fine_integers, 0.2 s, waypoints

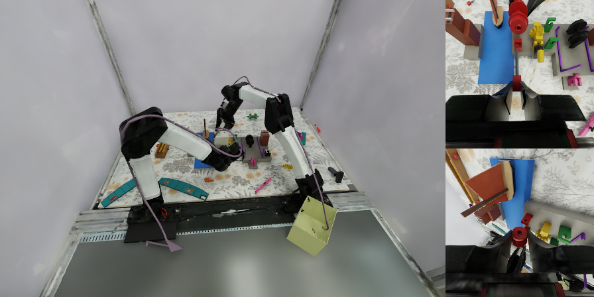R 403 25 97, 2 50 -87, -1 -87 -50, 35. L 228 36 66, 86 -1 -50, -2 -100 -1, 20. Camera -381 67 707, 73 -6 -69, -8 -100 0
40329,2502,9663,-26219,163,-268,3540,22763,3599,6643,27240,-285,15625,1951

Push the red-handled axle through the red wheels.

40328,2501,9654,-26221,163,-271,0,23381,3304,6542,27225,-400,15449,0
